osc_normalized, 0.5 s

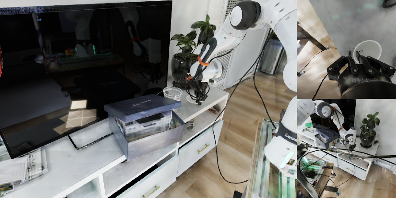R 441 -449 15, 0 0 -100, 72 -69 0, 25. Camera 179 699 707, 42 -75 -52, -86 -51 3

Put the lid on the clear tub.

[-0.005, 0.001, 0.000, 0.000, 0.000, 0.000, 0.47]
